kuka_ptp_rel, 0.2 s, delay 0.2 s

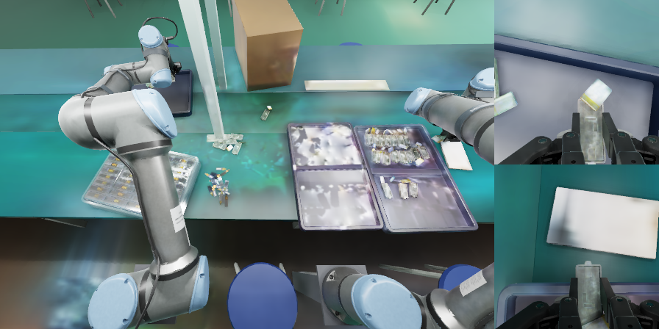R joints -114 -123 -92 -44 70 61, 545 -792 88, 2 -39 -92, -100 -4 0, 22. L joints -77 -147 -56 -39 93 -6, 935 394 74, 45 15 -88, 32 -95 0, 22. Camera 77 -2 766, 45 1 -89, 0 -100 -1

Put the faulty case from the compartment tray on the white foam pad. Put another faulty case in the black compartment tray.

R: PTP_REL {A1 -2.22, A2 -0.55, A3 0.82, A4 0.02, A5 0.20, A6 -0.34}
R: GRIP(0.4)
L: GRIP(0.1)
